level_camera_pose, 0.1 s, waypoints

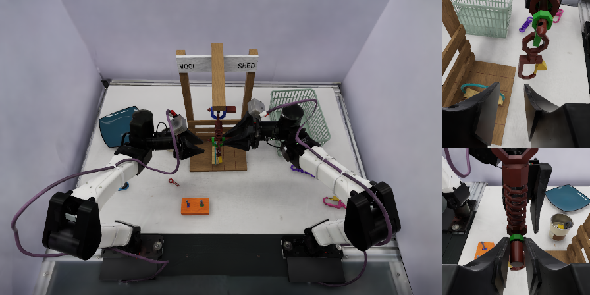R 24 664 425, -100 1 -3, -3 1 100, 16. L -61 732 441, 97 15 17, 18 -7 -98, 29. Camera 956, 1 86 51, 100 -1 0
R506666356400501497497501600016 L485683360597515517518493402029

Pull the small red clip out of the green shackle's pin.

R506666356400501497497501600000 L486674356600501504504498400030
